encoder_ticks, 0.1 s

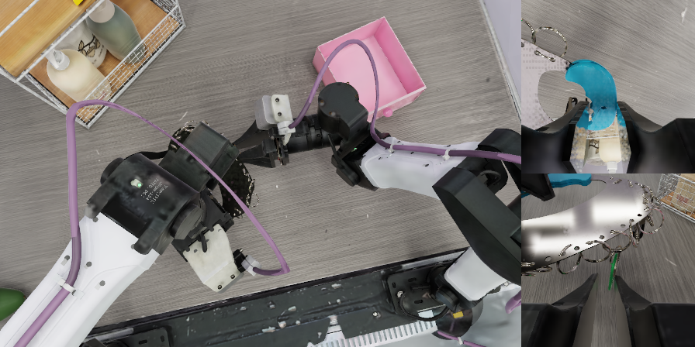R joints 28 110 43 55 -58 -8, 306 16 112, 6 99 -10, 100 -7 -3, 20. L joints -46 95 85 -80 0 106, 235 110 169, 0 0 -100, -47 88 1, 28. Camera 141 5 764, 18 -4 -98, -22 -98 0
2366,3297,2539,2677,1390,1957,20,1523,3125,3012,1135,2048,3253,28

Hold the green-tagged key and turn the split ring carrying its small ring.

2375,3310,2562,2677,1400,1959,20,1525,3117,2996,1143,2048,3265,0
